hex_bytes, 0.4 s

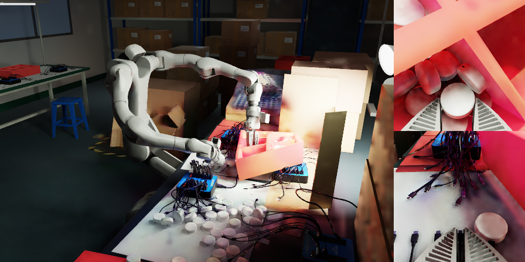R 134 830 1757, 29 57 77, 94 0 -35, 8. L 305 752 1761, -3 93 -35, -67 -28 -69, 47. Camera 845, 0 34 94, 100 0 0

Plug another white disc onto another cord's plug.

8357FE7DC800800800FFF7BC8B65DA7BF81A8D2FBF
